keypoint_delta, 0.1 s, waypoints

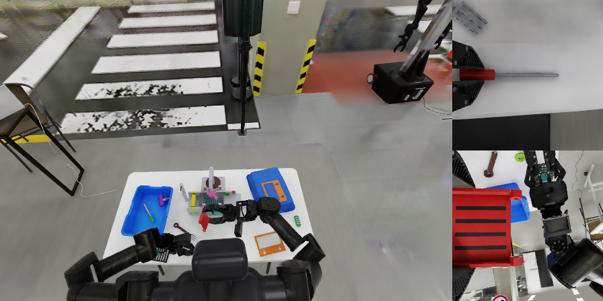R -133 1078 455, -97 24 0, -24 -95 18, 90. L -213 1286 343, 50 87 3, 6 0 -100, 15. Camera 1304, -2 77 64, 100 2 0

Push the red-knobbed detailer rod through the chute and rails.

R500499501491461507510540491 L500500501499500512501500484
